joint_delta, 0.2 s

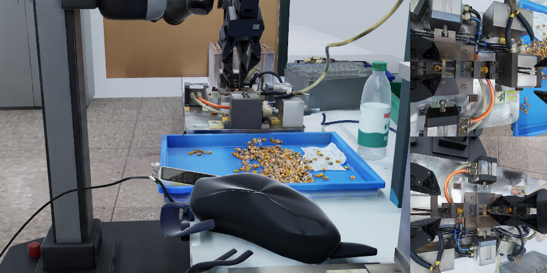R joints -12 -67 33 -146 -15 54 52, 267 -134 183, 0 50 -87, 100 0 0, 36. L joints -13 31 -51 -131 -44 67 -80, 281 21 112, 1 -44 -90, -100 -2 0, 15. Camera 83 -1485 417, 7 95 -29, 100 -7 0

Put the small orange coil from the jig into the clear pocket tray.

R500500500500500500500501 L504500504502504494505501
